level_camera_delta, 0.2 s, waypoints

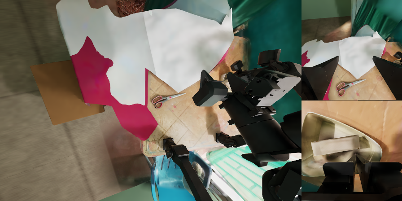R 674 495 102, 1 100 0, -58 1 82, 0. L 251 216 51, 3 61 79, 100 -2 -2, 86. Camera 515, 25 97 -7, 97 -25 0

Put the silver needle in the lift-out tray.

R500500500500500500513 L500500500500500500500
